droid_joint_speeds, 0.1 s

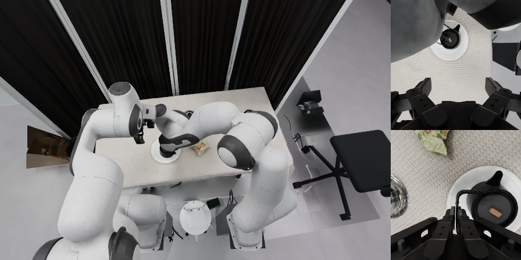R joints 23 23 21 -121 -26 141 138, 433 141 91, 11 -8 -99, -86 50 -14, 4. L joints 0 -41 1 -153 -1 113 45, 337 250 315, 3 -2 -100, -100 -2 -3, 85. Camera -108 32 1157, 48 -2 -88, -1 -100 2

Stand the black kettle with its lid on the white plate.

[0.00, -0.01, 0.00, 0.00, 0.01, -0.01, -0.01, 1.00, 0.00, 0.00, 0.00, 0.00, 0.00, 0.00, 0.00, 0.00]
